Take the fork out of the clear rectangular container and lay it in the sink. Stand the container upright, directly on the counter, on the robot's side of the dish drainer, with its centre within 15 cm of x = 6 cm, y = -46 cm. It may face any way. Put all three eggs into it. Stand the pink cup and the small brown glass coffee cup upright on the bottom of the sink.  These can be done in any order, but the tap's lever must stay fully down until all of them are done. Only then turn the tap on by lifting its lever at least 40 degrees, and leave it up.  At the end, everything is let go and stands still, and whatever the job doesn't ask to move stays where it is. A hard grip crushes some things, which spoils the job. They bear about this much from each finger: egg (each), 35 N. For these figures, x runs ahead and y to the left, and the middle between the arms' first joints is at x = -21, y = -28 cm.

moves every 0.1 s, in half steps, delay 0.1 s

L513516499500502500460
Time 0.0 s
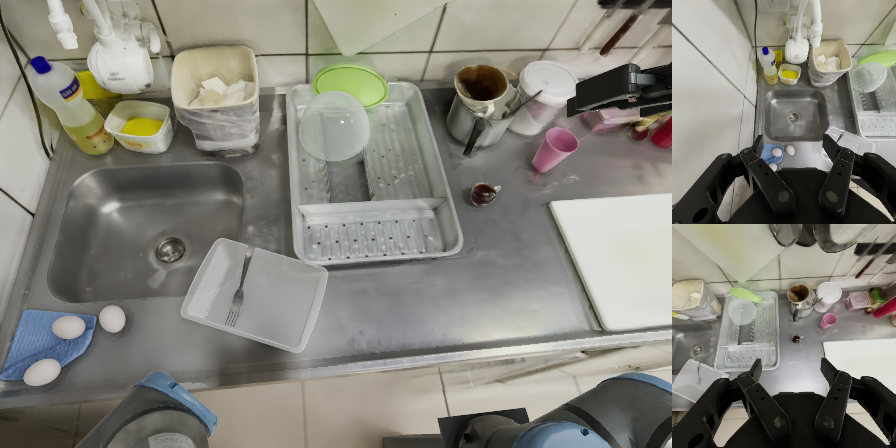C561 R585579338494586551600502508088 L402585315493588546599501512087

L528532498497506500460
L555564498497510500460
L572582495494514500461
L589602493494516500478
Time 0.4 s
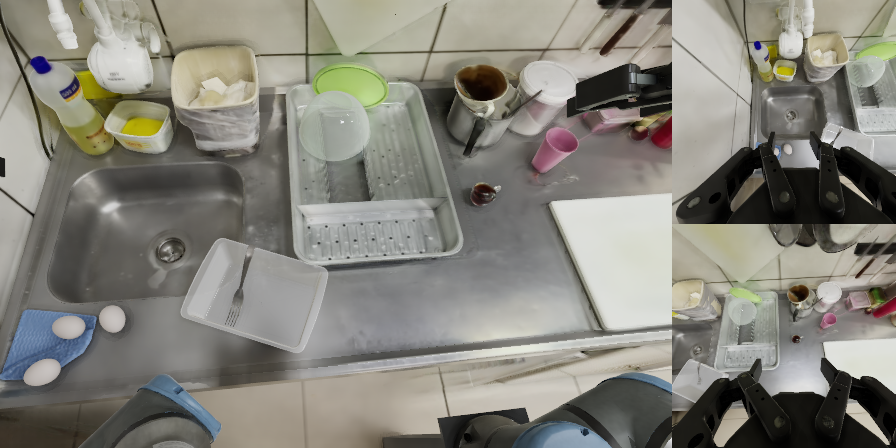C561 R585579338494586551600502508088 L408592315495589545600501508051

L594606495494518500485
L596610495494518500500
L596610495494518500500
L596610492493518501500
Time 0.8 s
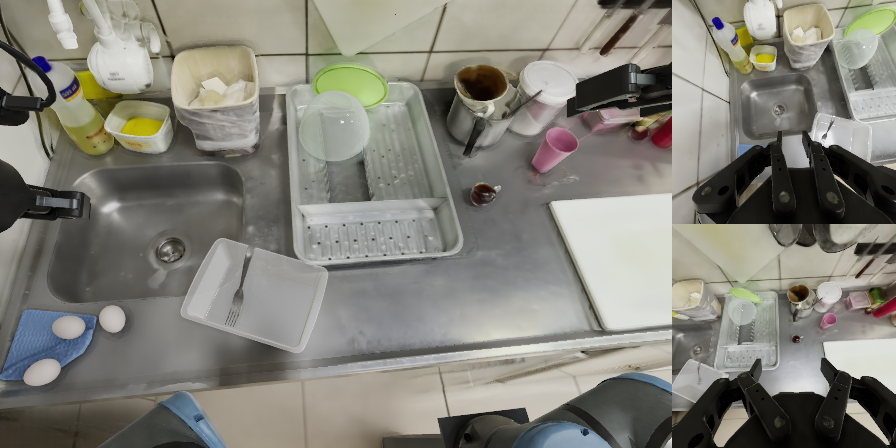C561 R585579338494586551600502508088 L425611314500591542600501497032

L598612493494518500500
L596612495494518500500
L596612495494516500500
L595610493493516501500
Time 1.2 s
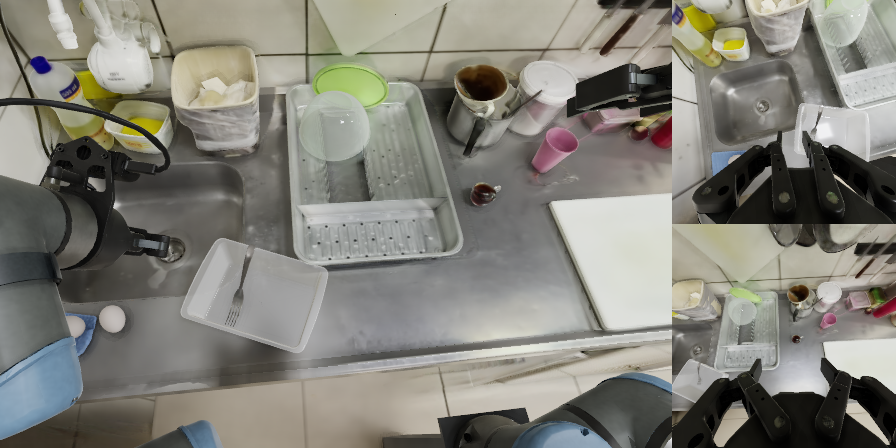C561 R585579338494586551600502508088 L442631313505592538599501486032

L594608492493516501500
L579594494494516500500
L569582495496514498500
L547556497497510500500
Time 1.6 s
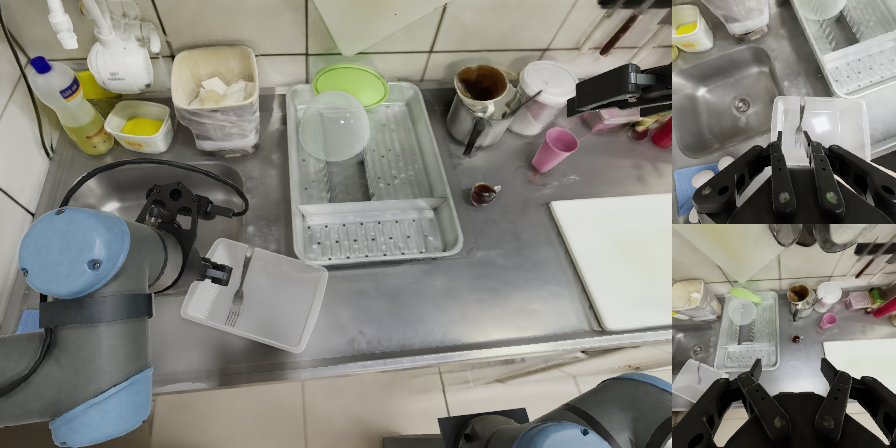C561 R585579338494586551600502508088 L458650312508594534597500476032

L535542497497506500500
L516518499
L507508499
hold
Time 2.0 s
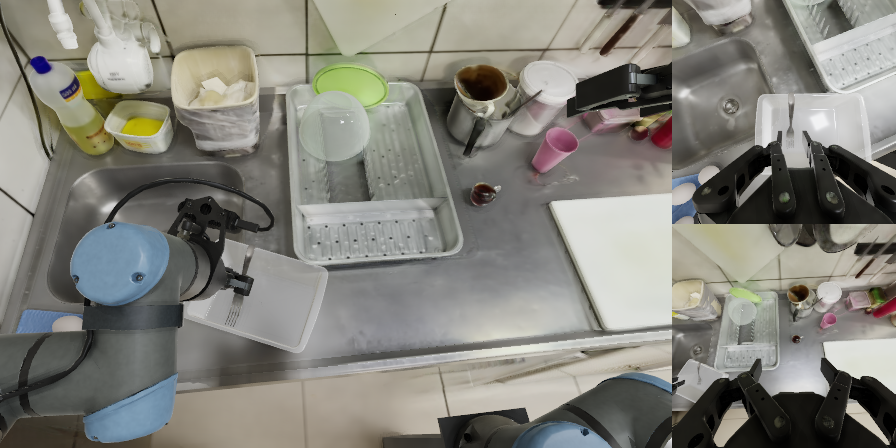C561 R585579338494586551600502508088 L464657311509594533596500473032

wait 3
L503518506
L505536511
L509566519
L511580523500498500500
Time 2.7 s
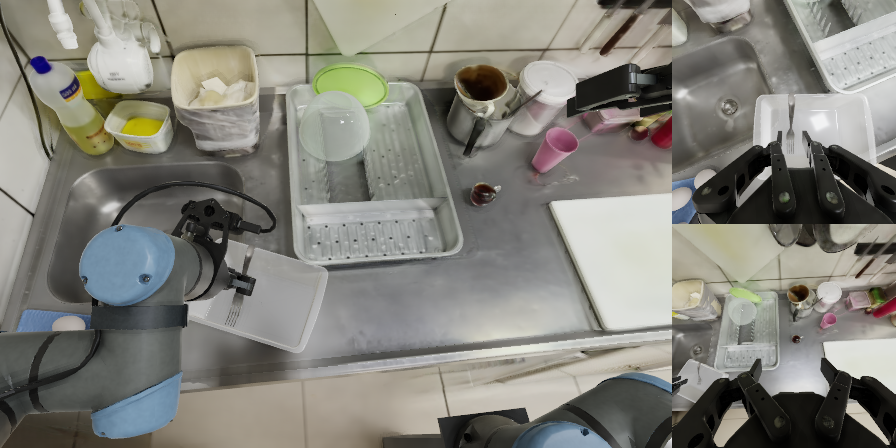C561 R585579338494586551600502508088 L464660313509594533596500473032

L511584523
L508572523
L505554517
L504542513
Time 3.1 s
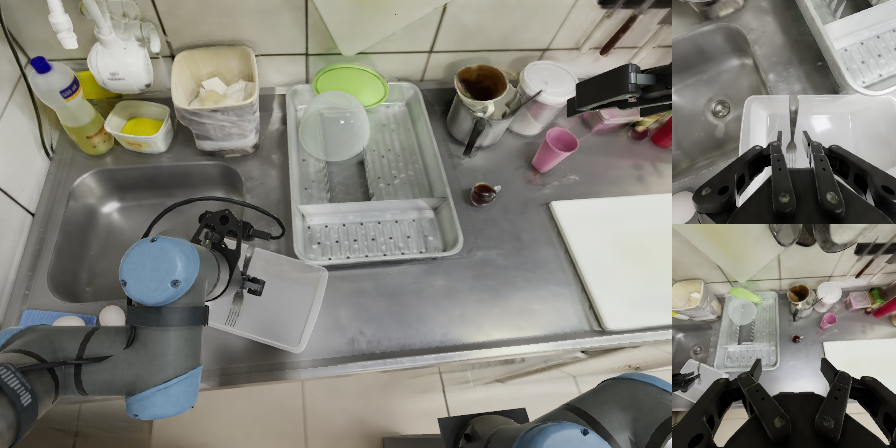C561 R585579338494586551600502508088 L466674317509594533596500474032

L503522506
L501510501
L501500499500500500468
L501500499500500500468
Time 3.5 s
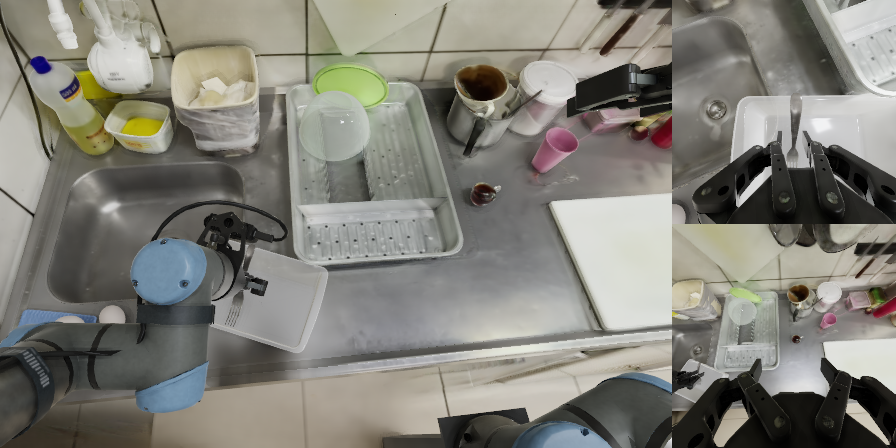C561 R585579338494586551600502508088 L466678318509594533596500474032

L501500499500500500468
L500500500500500500485
L500500500500500500492
L500500500500500500492
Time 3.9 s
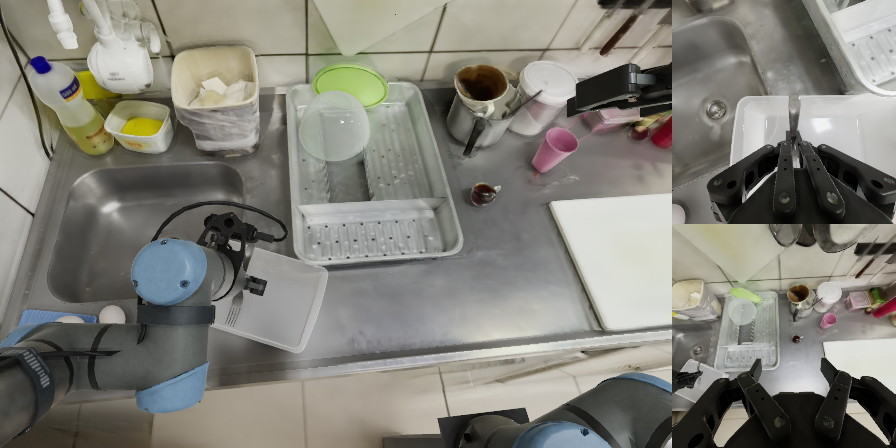C561 R585579338494586551600502508088 L466678318509594533596500474009

L500482500500500500492
L500464500
L499428501
L500410503
L500402503
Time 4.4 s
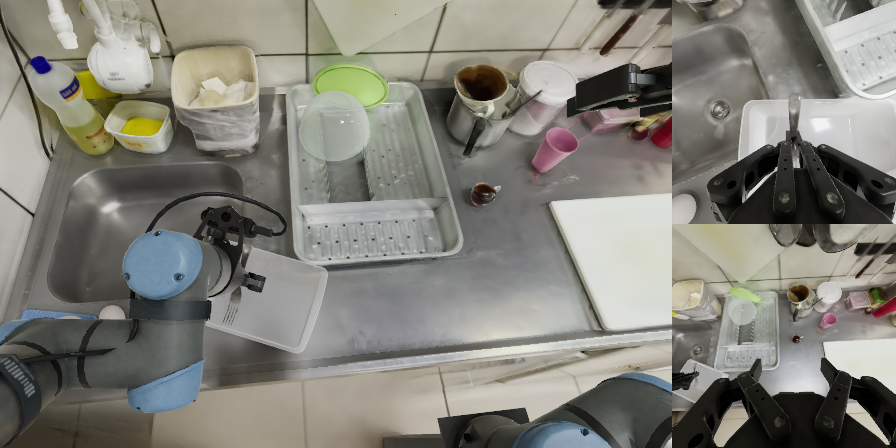C561 R585579338494586551600502508088 L466670318509594532596500474009

L500414503
L500438500
L500454503
L501478501
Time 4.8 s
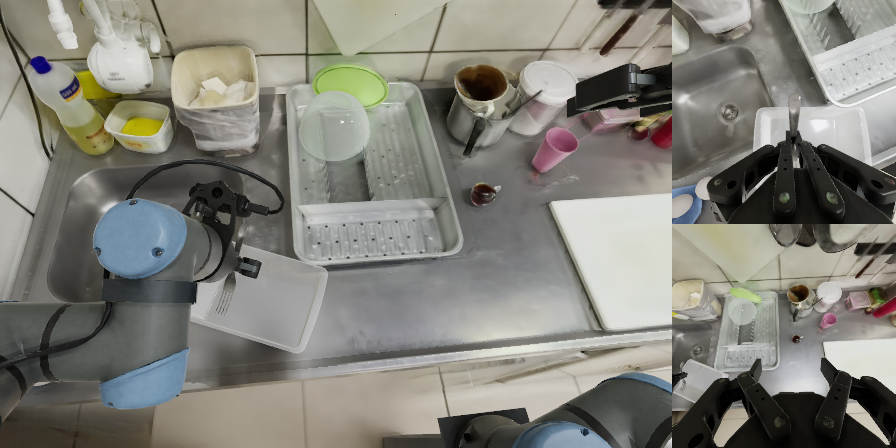C561 R585579338494586551600502508088 L466656318509594533596500474009

L500488503
hold
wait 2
L480500508499500501492
L458500517496500501492
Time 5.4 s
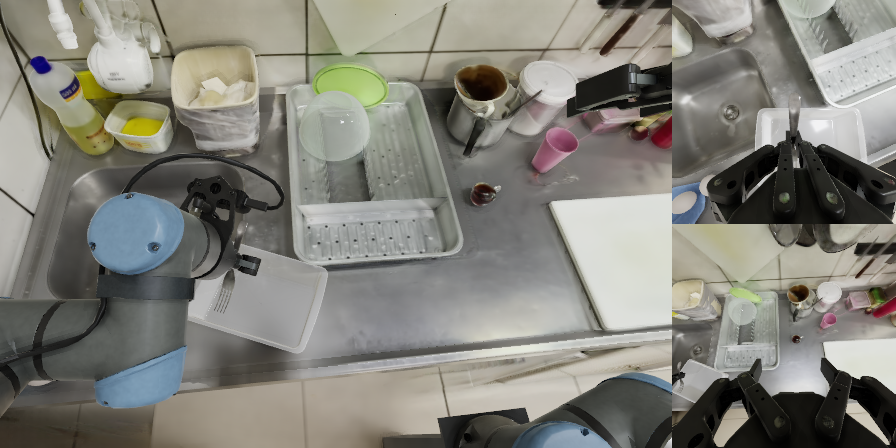C561 R585579338494586551600502508088 L466654318509594533596500474009

L420502531490500504492
L397504542487500504492
L372506551483500505492
L367508554484500504492
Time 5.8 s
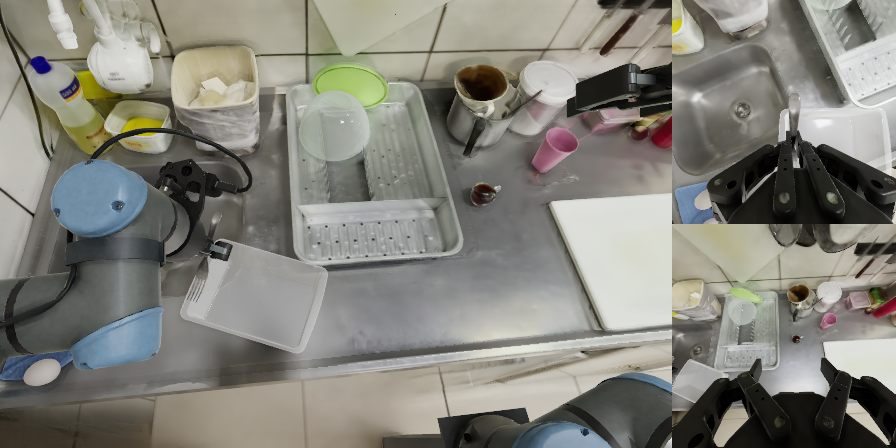C561 R585579338494586551600502508088 L454654322507596528596501474009

L361512553481500504492
L361516553483500505492
L365536552480500505492
L371554549480500505492
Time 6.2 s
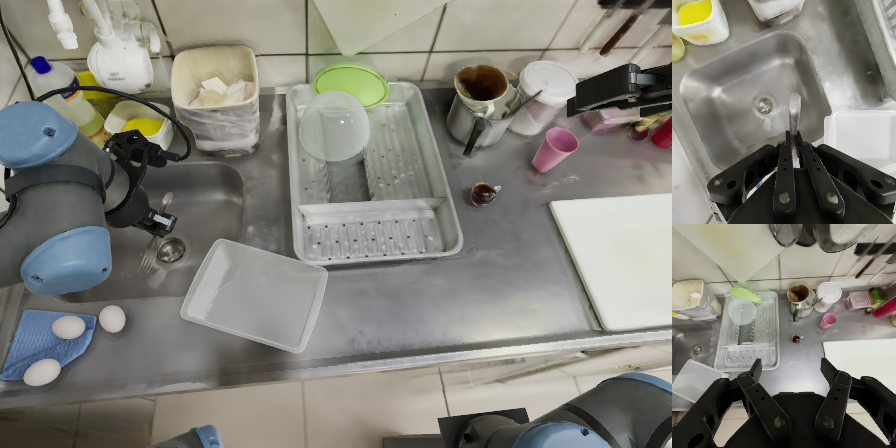C561 R585579338494586551600502508088 L427657333504599516596500474009

L388586542480500505492
L401600538481500506492
L421622530481500506492
L430628527481500504492
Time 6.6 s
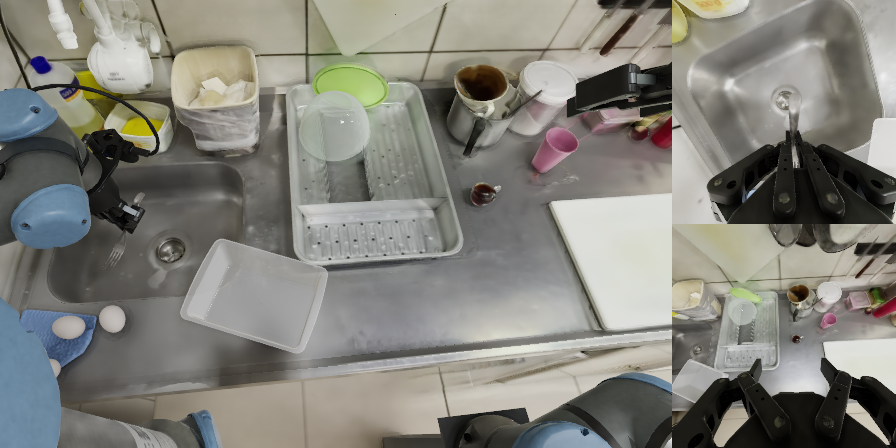C561 R585579338494586551600502508088 L407672341501600504596500474009

L438632522481500504492
L438630522484500504492
L453614517487500504492
L466602513490500504492
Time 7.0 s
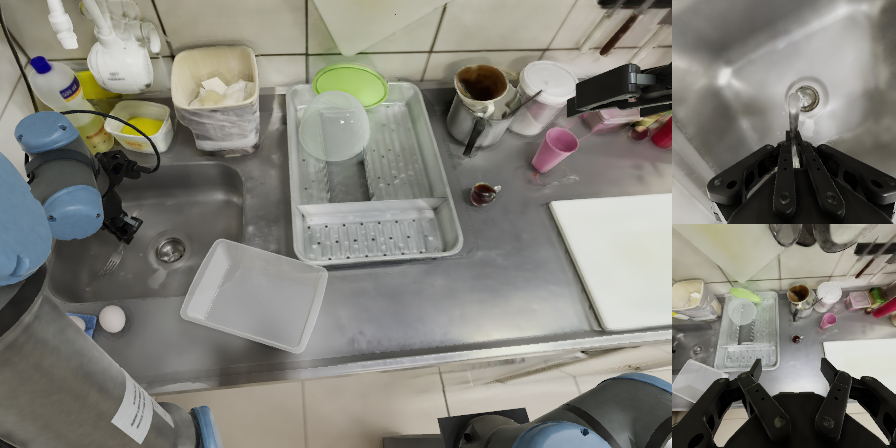C561 R585579338494586551600502508088 L396695345498600493596500474009

L483582508
L491576503
L500558500
L501548499
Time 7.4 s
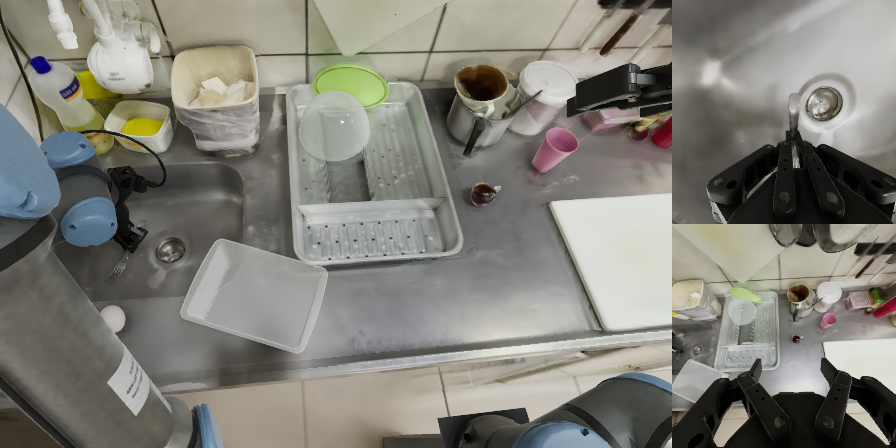C561 R585579338494586551600502508088 L392708346496599490596501473009

L501526499500500500516
L501512499500500500516
L501502499500500500516
L500502500499500499506
